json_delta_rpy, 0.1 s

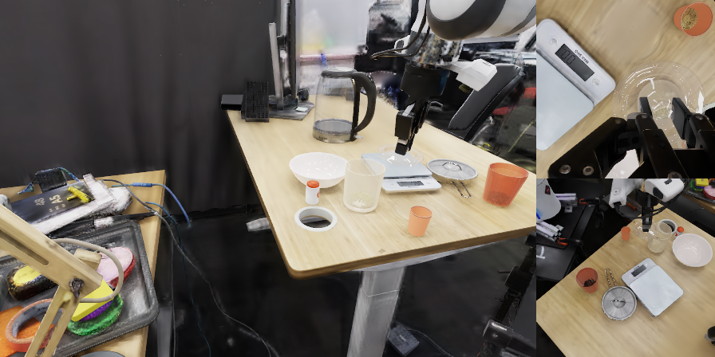R 457 -80 155, 7 2 -100, -14 99 1, 26. Camera 207 528 411, 65 -58 -48, -67 -74 -2

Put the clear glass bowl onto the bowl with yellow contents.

{"arm": {"position": {"x": 6.3, "y": 4.8, "z": -1.0}, "rotation": {"roll": -0.1, "pitch": -0.2, "yaw": -0.1}, "grip": 0.00}}
